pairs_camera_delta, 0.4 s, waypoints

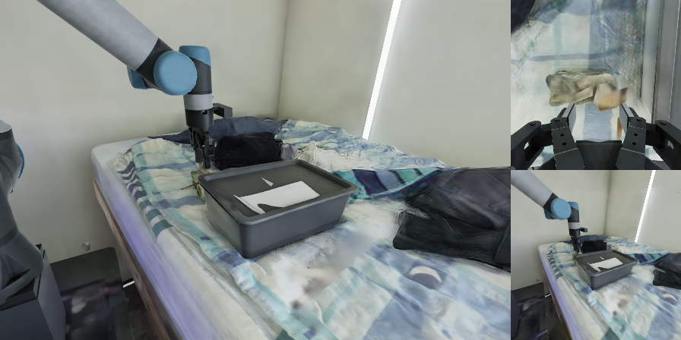R -155 -27 727, -2 91 42, 55 36 -75, 52. Camera 422, 6 -92 -38

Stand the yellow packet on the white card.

position x=-3 y=+37 z=+12 rotation rx=+2.5 ry=+1.3 rz=+0.0 grip=+1
